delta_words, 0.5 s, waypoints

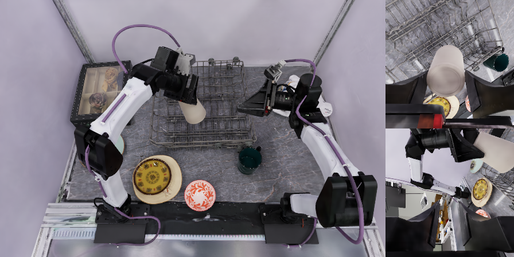R 132 623 437, -97 2 23, 10 94 32, 35. L -47 715 541, 49 78 40, 82 -25 -51, 68. Camera 950, -3 87 50, 100 4 0

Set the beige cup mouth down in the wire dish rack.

R right 0 tipaway 0 open 1 L left 20 down 13 away 2 tipaway 4 cw 4 tipleft 15 close 41
